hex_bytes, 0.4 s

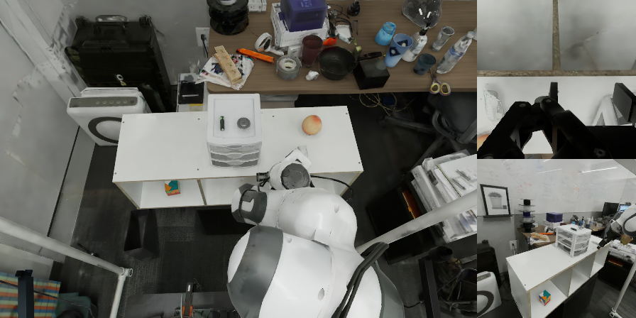R 125 961 426, -2 91 41, -100 -1 -3, 62. Camera 1315, 0 89 46, 100 0 0

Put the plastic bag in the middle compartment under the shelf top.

7175EB7ED7F57637E44C1
